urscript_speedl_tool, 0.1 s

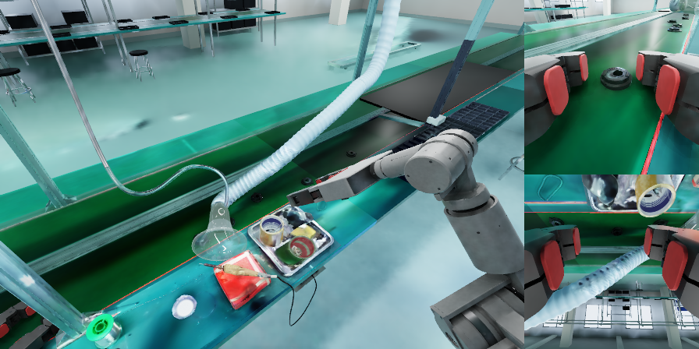R 145 563 598, -39 74 55, -81 1 -58, 106. L -636 767 315, 34 25 91, 93 5 -36, 87. Base. Camera 789, 0 63 77, 100 1 0

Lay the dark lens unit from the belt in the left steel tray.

speedl(in_tool([0.000, 0.000, 0.000, 0.00, 0.00, 0.00]), a=5) # right
rq_move(0) # right
speedl(in_tool([-0.018, -0.002, -0.003, 0.00, 0.00, 0.00]), a=5) # left
rq_move(56) # left
set_base([0.000, 0.000, 0.00])
